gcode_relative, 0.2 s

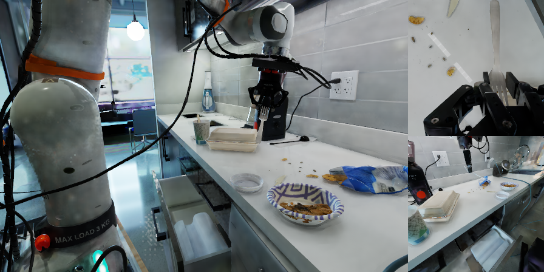R 588 41 178, -14 6 -99, -59 79 13, 26. Camera -13 -449 290, 55 80 -24, 82 -58 -4

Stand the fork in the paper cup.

G91 G1 X-0.3 Y23.1 Z7.5 A2.0 B-2.3 C1.8 S0.0
